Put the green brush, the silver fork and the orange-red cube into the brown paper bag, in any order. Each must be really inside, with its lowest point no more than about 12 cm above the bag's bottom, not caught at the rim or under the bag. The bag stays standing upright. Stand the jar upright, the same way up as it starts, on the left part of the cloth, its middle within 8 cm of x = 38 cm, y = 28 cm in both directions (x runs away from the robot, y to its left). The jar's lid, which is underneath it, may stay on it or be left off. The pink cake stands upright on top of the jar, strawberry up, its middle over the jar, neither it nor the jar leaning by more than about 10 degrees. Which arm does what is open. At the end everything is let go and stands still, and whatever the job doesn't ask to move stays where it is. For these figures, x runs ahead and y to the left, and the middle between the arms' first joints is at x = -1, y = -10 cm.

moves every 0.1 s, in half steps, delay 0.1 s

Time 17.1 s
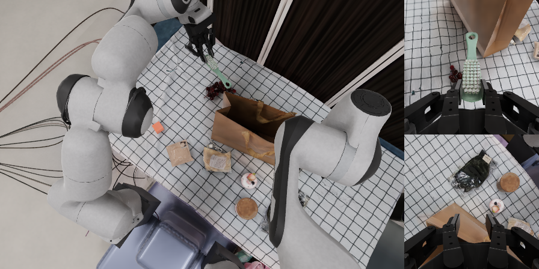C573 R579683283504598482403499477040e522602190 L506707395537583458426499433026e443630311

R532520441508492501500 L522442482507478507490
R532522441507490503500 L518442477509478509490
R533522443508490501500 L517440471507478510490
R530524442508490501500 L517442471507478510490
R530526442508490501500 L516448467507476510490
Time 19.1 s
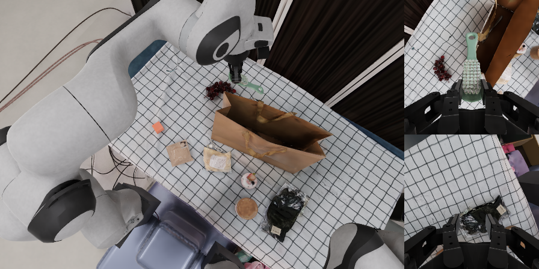C573 R607699230499600500410499456040e512605165 L525662348515599497503497400026e429603267

L524498437498480511490
L524500437498478511490
L525506438497478510490
L529508440497480510490
L535518446497480510490
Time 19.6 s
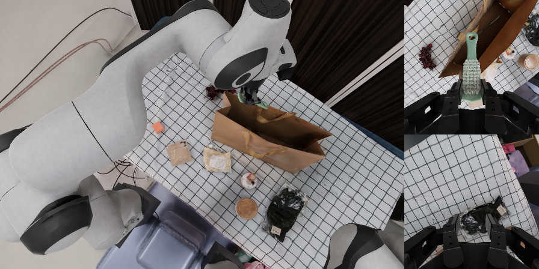C573 R607699230499600500410499455040e512605165 L532662331505600497524496403026e431603264

L536524450496480512490
L542532458495480511490
L542536463496480508490
L546542475496482508490
L545546481496482508490
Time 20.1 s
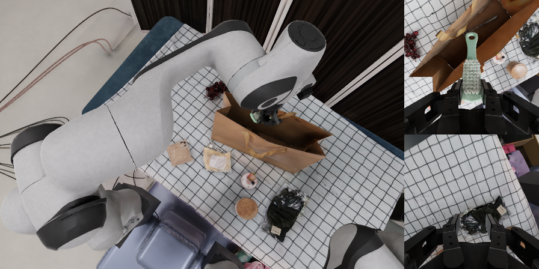C573 R607699230499600500410499455040e512605165 L542670319497600494542496409026e438605267

L547550494496484508490
L542552500496484508490
L539554507495484506490
L537558511495486506490
L531560513495486506490
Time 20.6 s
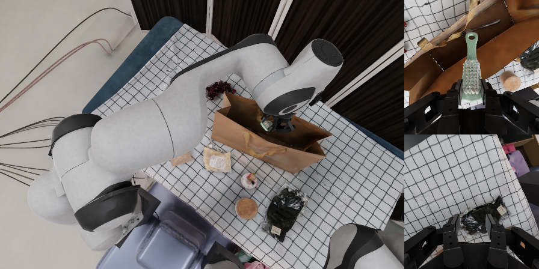C573 R607699230499600500410499455040e512605165 L552684318491599489555496417026e450611273

L525562512495486503490
L515564504497490502490
L506566501
L502568499
L501570502
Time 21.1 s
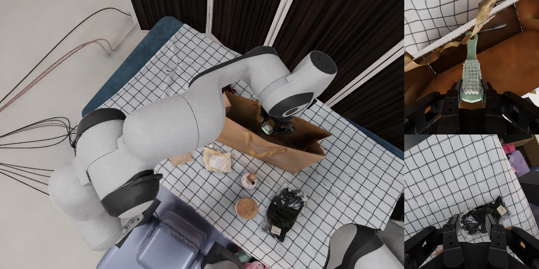C573 R607699230499600500410499455040e512605165 L556701320488598485562496422026e458616278

L500570500
L500566500
L501540502
L500532503
L500530503
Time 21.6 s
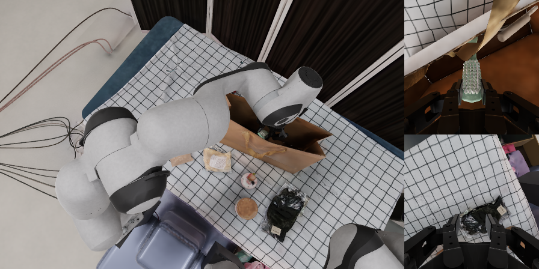C573 R607699230499600500410499455040e512605165 L556716320489598485562495422026e460618279

L500538500
L503524500
L500512500
L498512501
L498518501
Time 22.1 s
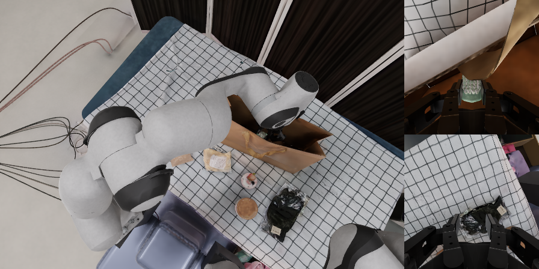C573 R607699230499600500410499455040e512605165 L556722320489598485562495422026e462619280

L501520502
L501512502
L498510501
L498512501
L498514501
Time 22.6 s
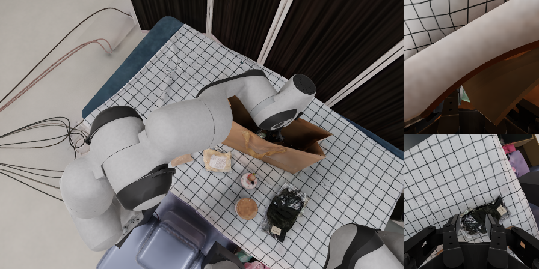C573 R607699230499600500410499455040e512605165 L556726320489598485562495422026e462620281

L501510502
hold
hold
hold
hold
hold
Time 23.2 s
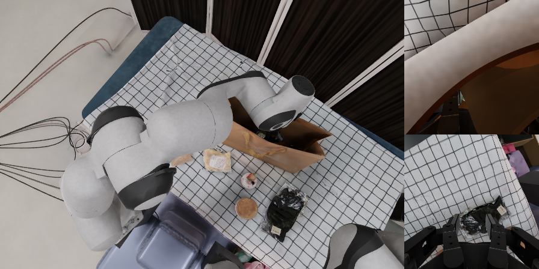C573 R607699230499600500410499455040e512605165 L556727320489598485562496422026e463620281

hold
L500500500500498500540
L500500500500498500540
L499500498500500500540
L499500498500500500535
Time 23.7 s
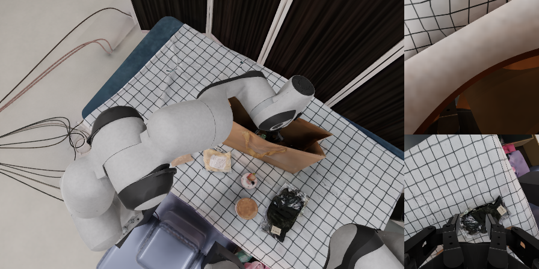C573 R607699230499600500410499455040e512605165 L556727320489598486563496422040e463620281

L499464498500500500526
L500428500500500500517
L497390500498500501508
L497384500
L497390500
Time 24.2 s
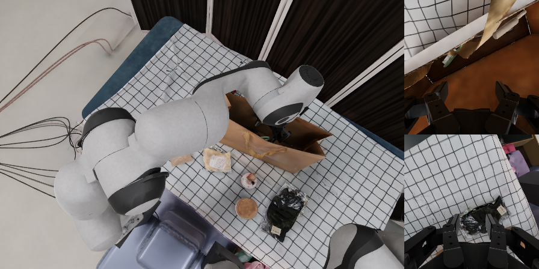C573 R607699230499600500410499455040e512605165 L556711320489598485562495422070e459617278

L500388500
L507406471
L514426444
L516462425500502500500
L509478433502502499500
